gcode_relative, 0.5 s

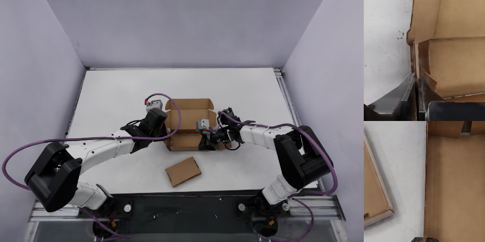R 245 -71 47, -3 81 -58, 100 1 -5, 2. L 294 84 91, 65 -22 -72, -1 -96 29, 1. Camera -110 9 862, 51 0 -86, 0 -100 0

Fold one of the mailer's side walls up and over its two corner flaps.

T1 G91 G1 X0.4 Y1.0 Z1.3 A0.3 B-0.2 C-0.1 S0.0
T2 G91 G1 X0.9 Y-34.5 Z7.8 A13.9 B0.7 C-0.3 S0.0
